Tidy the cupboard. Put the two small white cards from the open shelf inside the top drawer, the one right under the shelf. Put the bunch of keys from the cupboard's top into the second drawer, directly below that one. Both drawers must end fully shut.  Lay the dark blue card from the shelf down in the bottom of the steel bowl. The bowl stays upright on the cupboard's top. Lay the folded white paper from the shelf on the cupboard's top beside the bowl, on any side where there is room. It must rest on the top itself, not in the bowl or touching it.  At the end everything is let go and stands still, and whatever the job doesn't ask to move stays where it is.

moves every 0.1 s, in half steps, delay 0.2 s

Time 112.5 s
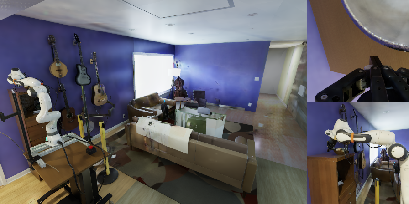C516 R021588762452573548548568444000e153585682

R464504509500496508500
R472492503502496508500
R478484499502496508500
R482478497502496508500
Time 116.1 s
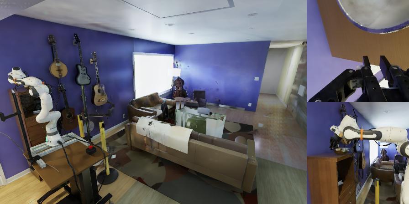C516 R033580746444568548546573450027e171582668

R677612421516488511500
R666642446515488513500
R637674483513488514500
R610692508510488512500
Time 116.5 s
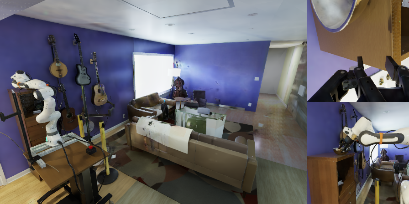C516 R056587732441563551547578459040e196585651

R577698533508490512500
R552694546506490510500
R524686561504494508500
R505676574502496504500
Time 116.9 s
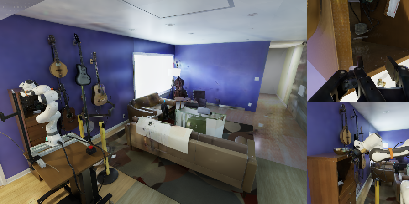C516 R071612735437558551546581465040e211592644

R481664589498500502500
R462658604496502500500
R442650614492506498500
R429644621490508496500
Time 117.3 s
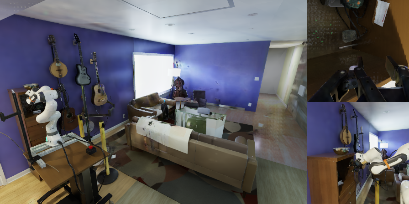C516 R072637746436558550546582465040e205588650

R413632627488510494500
R401622632486512495500
R393610632484514497500
R391602628484516499500
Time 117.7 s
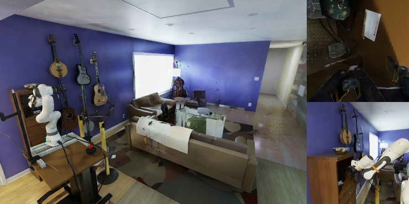C516 R065658762441564550548577458040e183581665

R400584612486516501500
R412572595486514501500
R433550569490512500500
R450534550492508500500
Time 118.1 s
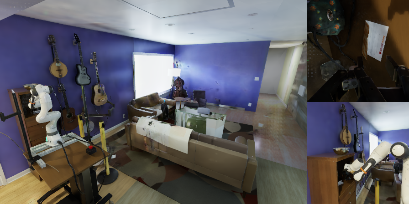C516 R052673779447570548548572449040e162583683

R469516527494506502500
R482504513496506502500
R492500502
R498498496
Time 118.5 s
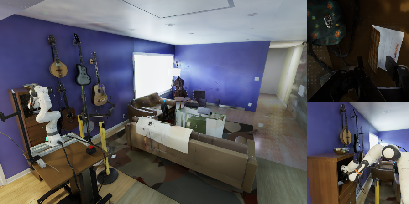C516 R045679787449572548546570445040e152587690

R500500494
R500500494
R500500494
R500500496
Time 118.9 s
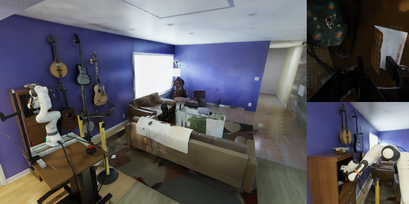C516 R044679788449572548545570444040e152588691

R502500496
hold
hold
hold
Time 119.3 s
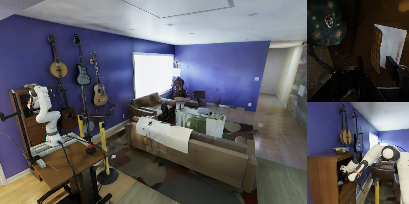C516 R044679788449572548544569443040e152588690

hold
R492514508
R485528517
R477540525500502500500
R467544533
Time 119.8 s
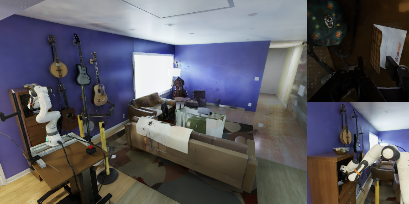C516 R044680788449572548545569443040e151588691

R465538535
R465530533
R471518525
R477508521504500506500
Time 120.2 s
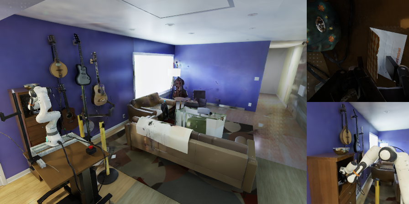C516 R042686790451573547546568442040e147590693

R483500517504500506460
R486496513504500506460
R486496511504500506463
R488496510502500506474
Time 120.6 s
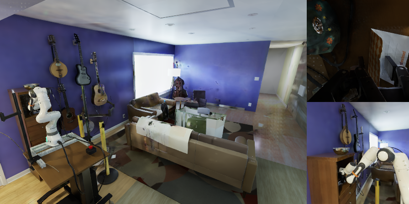C516 R040688791451574547546567442032e145592695

R488500508502500504484
R492502506502500504493
R496502504
hold
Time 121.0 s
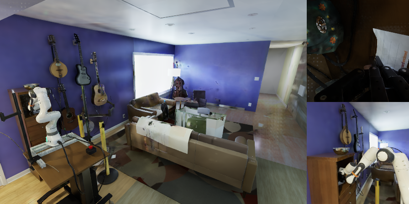C516 R039687792450572548544569443003e144593696

hold
hold
hold
hold
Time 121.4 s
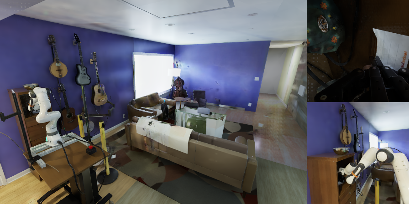C516 R038687793449571549544570444002e144593696

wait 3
R510490494
R516480487
R523470481
R531458475
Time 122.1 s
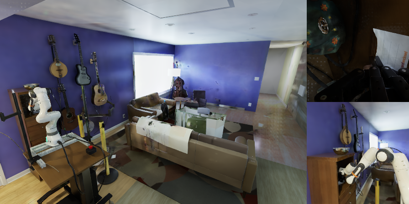C516 R039687793449571549544570443002e144593696

R535456471
R537458467
R531470469
R525482471496498496498
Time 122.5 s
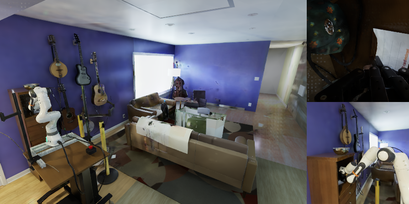C516 R040683793449570550542571444002e146592695

R521490475496498494498
R517492477496498494498
R515492479498498494498
R515492479
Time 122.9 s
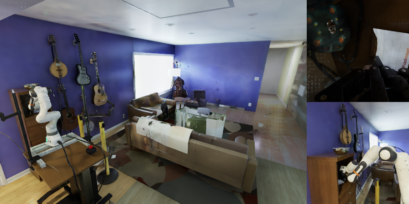C516 R042681792448570549542571443002e148590693

R513490481
R509492486
R504496490
R500500496
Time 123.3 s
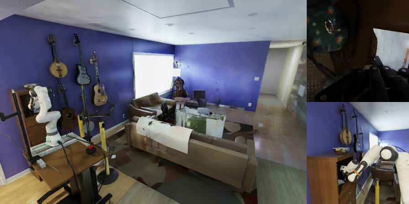C516 R044680790450571549543570442002e150589692

hold
R498504504
R498502506
R498502506
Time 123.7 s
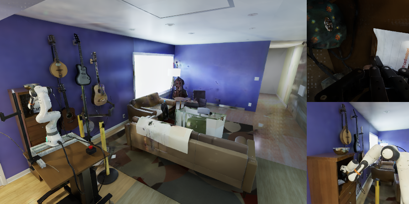C516 R044680789450572548544569443002e151588691

R498502506
R496502506
R496502504
R496502504
R496502504
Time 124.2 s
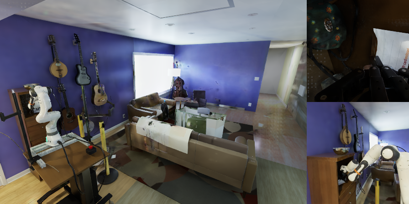C516 R044680789450572548544569443002e151588691

R505492480502494498498
R514482457504490496498
R537462415506484492498
R559440376508480488498
R586422349507482486498
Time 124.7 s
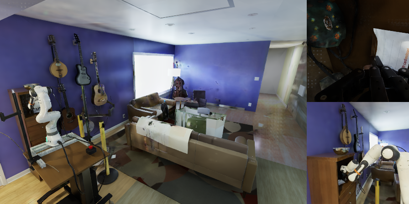C516 R044680787450572548547569445002e153587689

R606412334505486486498
R616406329506488488498
R615406327506490488498
R599400328506492490498
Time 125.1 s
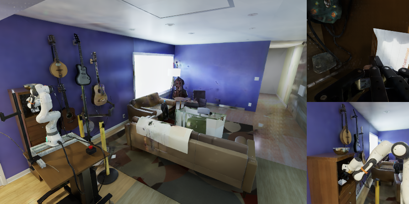C516 R051670769450573546557568454002e167582678

R586392333508492490498
R562380343508494494498
R544372354508496496498
R521366365508498498498
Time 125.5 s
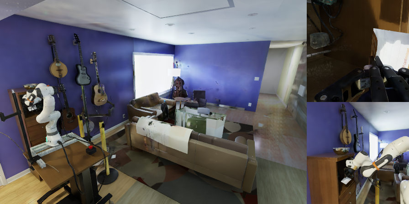C516 R062654746451575545564565460002e190582662

R503364374506498498498
R484356385504500500498e537518483
R468352393504500500498e510506496
R454352400504502500498
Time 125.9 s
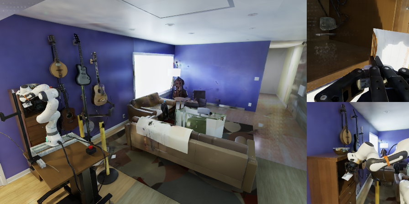C516 R064634725451574546567566467002e206587653

R444352406504502500498
R433350415
R421350421500504502498
R404348444498506502498
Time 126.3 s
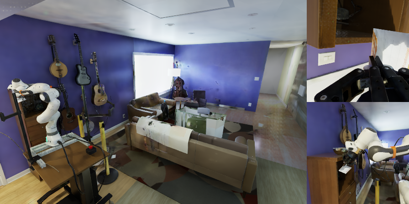C516 R060611710449571549568568471002e207588652

R390348462496508504498
R379366519492512506498
R371384569490516508498
R377426627486520509498
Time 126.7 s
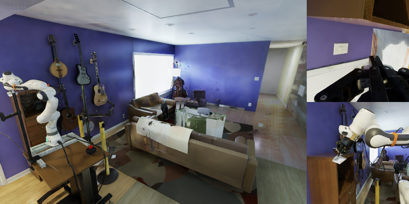C516 R050588700448570549566569472002e196584655

R386458661484524511498
R401488678484524511498
R413504679484522513498
R419510675485520515498
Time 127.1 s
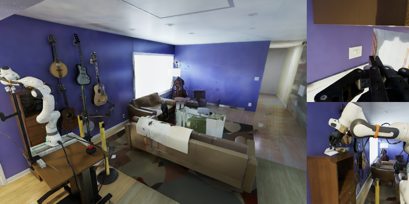C516 R035578716449571549561570464002e178581662

R421510671483518517498
R426508659483516517498
R428506649485514517498
R435508621489510516498
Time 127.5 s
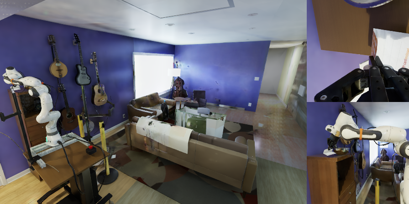C516 R027582743452572549554569452002e163582673

R440510598491506514498
R451516568494504512498
R460518548496502510498
R469518529498500508498
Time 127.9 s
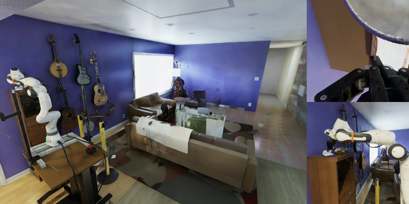C516 R020587761452573548548568445002e153585681

R475518519498500508498
R482508513498500508498
R488502510498500508498
R492498508498500506498
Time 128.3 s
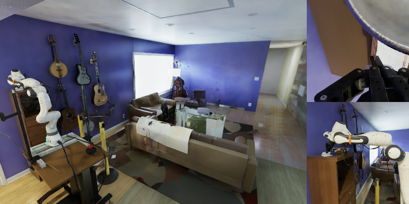C516 R016591764451573548547568444002e150587684

R494496508498500506498
R494496508498500506498
R494496508498500506498
R494496506
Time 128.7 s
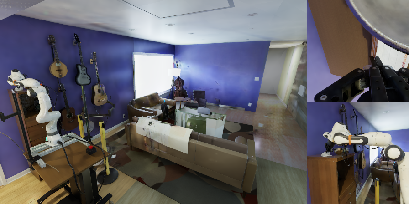C516 R016592765451573547547568444002e149587684

R496500504
R496500500
R496502498
R498500496
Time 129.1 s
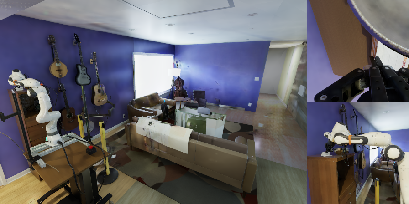C516 R015591766449572547545569444002e149587684

hold
hold
hold
hold
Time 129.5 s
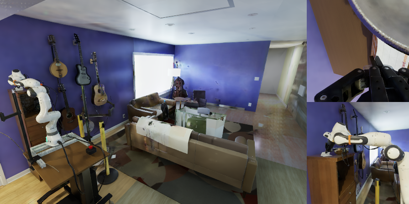C516 R015591765449572547546569444002e149587685

hold
R502500500500500500540
R502500500500500500540
R502500500500500500539
R502500500500500500529
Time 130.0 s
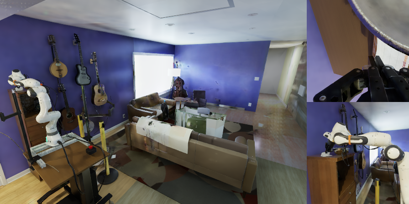C516 R015591766449572547545569444010e149587685

R502500500500500500519
R502500500500500500510
hold
hold
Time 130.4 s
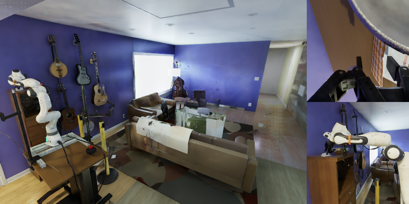C516 R015591766449572547545569444044e149587685

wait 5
R512486490
R523470479
R539454466
R552446456
R574444445500500496540
R590446436498500494540
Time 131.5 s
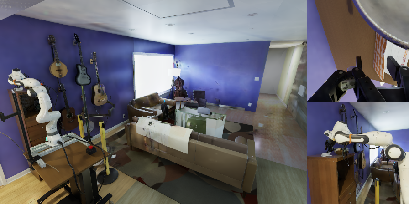C516 R017586764447571547544570444044e151586683

R592454438498500494540
R588464445498502494531
R570478459498502494521
R555492470498502492511
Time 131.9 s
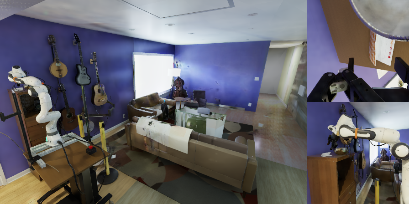C516 R027576756446570548543571445071e159583677

R535504485498500492500
R522510493498500494500
R514510497498500494500
R510508502
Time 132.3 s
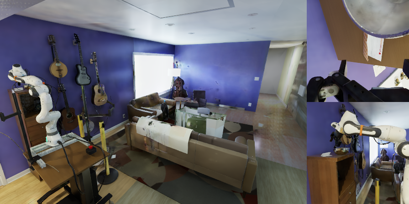C516 R034573751447570548544571445087e165582673

R510506502
R510504502
R510502502
R508500502
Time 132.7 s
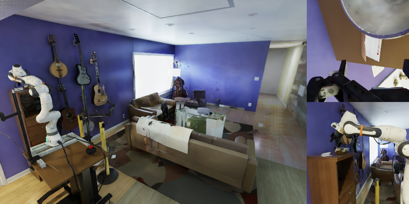C516 R034574751448571548544570444087e165582673

R504498500
hold
hold
hold
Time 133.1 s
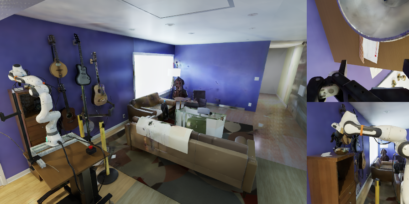C516 R035574751449572547545569444087e166581673

R496498500
R496498500
R496498500
hold
hold
hold
hold
R496500500
R496500500
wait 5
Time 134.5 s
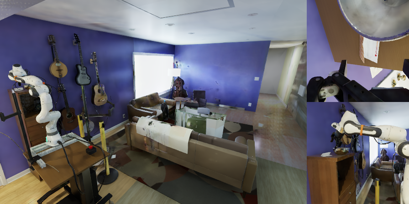C516 R035574751449572547545569444087e165582673

hold
hold
hold
hold
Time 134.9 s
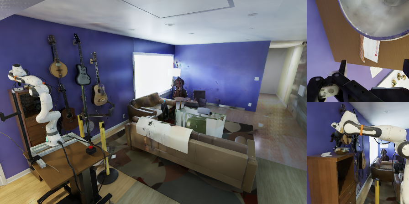C516 R035574751449572547545569444087e165582673

done
